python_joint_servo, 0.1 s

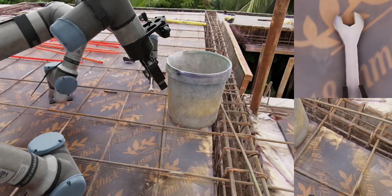R joints -73 -54 -112 -77 83 16, 377 -402 416, 48 1 -88, 0 -100 -1, 88. L joints -72 -122 -96 -66 74 131, 606 329 16, -13 -33 -93, -93 36 0, 15. Camera 156 -966 728, 26 81 -52, 95 -31 0
right.servo_j([-1.268, -0.941, -1.957, -1.336, 1.441, 0.272])
right.gripper.move(0.088)
left.servo_j([-1.248, -2.125, -1.671, -1.158, 1.292, 2.290])
left.gripper.move(0.015)

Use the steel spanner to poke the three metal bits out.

left.servo_j([-1.248, -2.116, -1.667, -1.171, 1.292, 2.290])
left.gripper.move(0.000)
